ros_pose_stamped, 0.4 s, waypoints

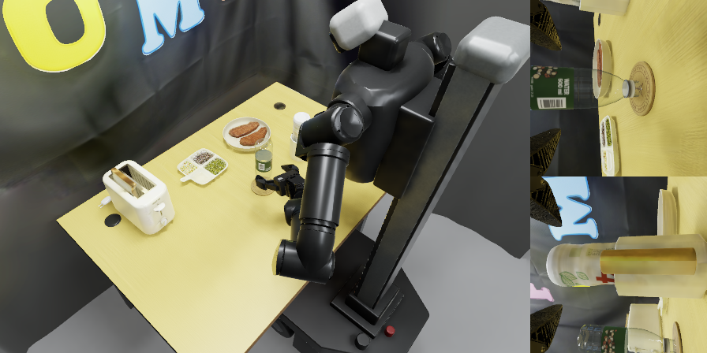R 295 -153 171, 76 64 10, -65 76 0, 92. L 279 123 134, 85 -31 -42, 34 94 0, 92. Camera -322 819 1110, 45 -50 -74, -74 -67 1
right_pose: {position: {x: 0.2951, y: -0.1530, z: 0.1712}, orientation: {x: -0.231, y: 0.630, z: 0.255, w: 0.696}}
right_gripper: {position: 0.0924}
left_pose: {position: {x: 0.2795, y: 0.1231, z: 0.1336}, orientation: {x: 0.143, y: 0.831, z: -0.093, w: 0.529}}
left_gripper: {position: 0.0920}

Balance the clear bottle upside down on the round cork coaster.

right_pose: {position: {x: 0.2686, y: -0.1752, z: 0.1753}, orientation: {x: -0.232, y: 0.633, z: 0.254, w: 0.693}}
left_pose: {position: {x: 0.2507, y: 0.1326, z: 0.1542}, orientation: {x: 0.145, y: 0.831, z: -0.095, w: 0.528}}
left_gripper: {position: 0.0922}
